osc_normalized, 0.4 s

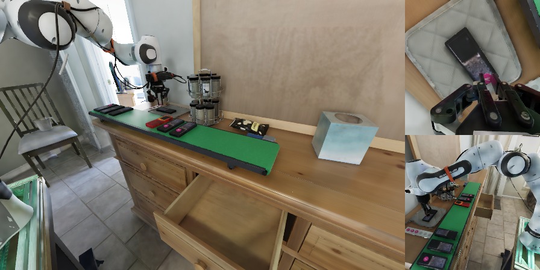R 699 265 62, 1 0 -100, -94 35 -1, 18. Camera 250 -611 335, 59 66 -47, 73 -68 -4

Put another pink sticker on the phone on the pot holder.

[0.078, -0.184, -0.002, -0.003, -0.004, 0.451, 0.99]
